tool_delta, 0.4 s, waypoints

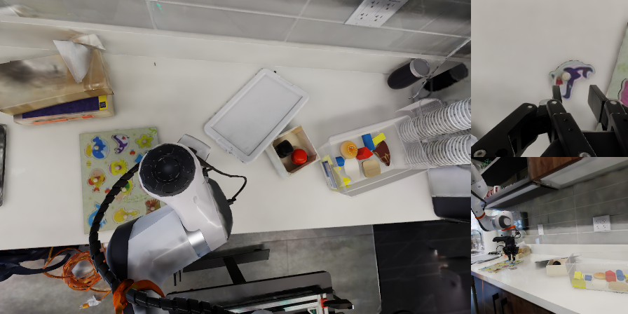R -45 622 33, 0 100 0, -96 0 -29, 33. Camera 700, 16 97 17, 99 -17 0

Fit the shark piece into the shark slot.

R501499560501500500499
